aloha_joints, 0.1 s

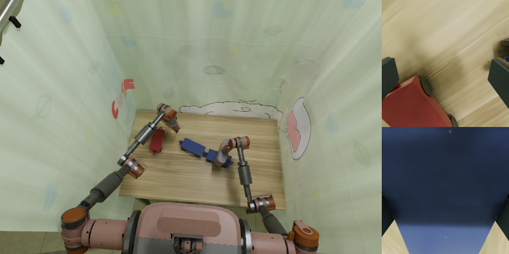R joints 128 -96 -102 -69 11 102 122, 471 -145 36, 4 15 -99, -96 27 0, 72. L joints -135 -102 123 -52 -19 89 3, 629 159 94, 7 -12 -99, -60 -80 6, 78. Camera 24 -4 1399, 43 3 -90, 8 -100 1
[-2.359, -1.782, 2.146, -0.904, -0.333, 1.545, 0.057, 1.00, 2.228, -1.680, -1.785, -1.200, 0.188, 1.785, 2.133, 0.93]

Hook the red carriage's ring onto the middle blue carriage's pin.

[-2.381, -1.785, 2.054, -0.854, -0.248, 1.591, -0.118, 1.00, 2.228, -1.680, -1.785, -1.200, 0.188, 1.785, 2.133, 0.70]
